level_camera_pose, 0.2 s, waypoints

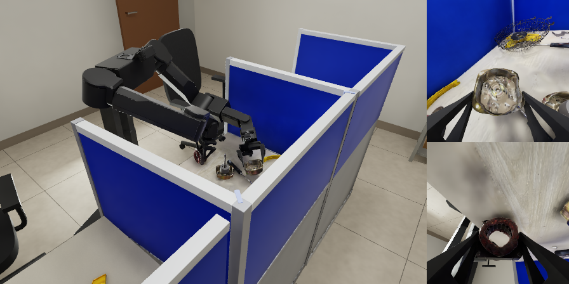R -55 865 1163, -25 96 -13, 46 0 -89, 71. L 180 822 1033, 7 39 -92, -97 23 3, 83. Camera 912, 0 56 83, 100 0 0
R486716541475596487546500411071 L545706508507539408403523503083

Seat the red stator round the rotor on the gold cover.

R485717540474596487546501411079 L545706508507539408403523503065
